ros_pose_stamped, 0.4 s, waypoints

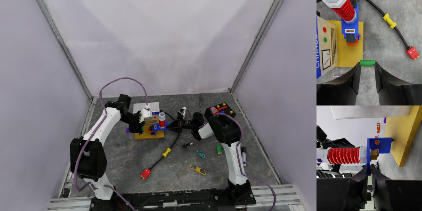R 390 -11 89, 21 98 -2, -2 -1 -100, 6. L 334 149 168, 4 -66 -75, -100 -7 1, 31. Camera -123 67 893, 65 -2 -76, -5 -100 -2
right_pose: {position: {x: 0.3903, y: -0.0110, z: 0.0891}, orientation: {x: -0.709, y: 0.082, z: -0.066, w: 0.697}}
right_gripper: {position: 0.0060}
left_pose: {position: {x: 0.3339, y: 0.1486, z: 0.1681}, orientation: {x: 0.685, y: -0.636, z: 0.259, w: 0.244}}
left_gripper: {position: 0.0313}

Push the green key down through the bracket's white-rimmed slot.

right_pose: {position: {x: 0.3890, y: 0.0008, z: 0.0881}, orientation: {x: -0.713, y: 0.083, z: -0.067, w: 0.693}}
right_gripper: {position: 0.0000}
left_pose: {position: {x: 0.3858, y: 0.0785, z: 0.1662}, orientation: {x: 0.584, y: -0.577, z: 0.417, w: 0.390}}
left_gripper: {position: 0.0000}
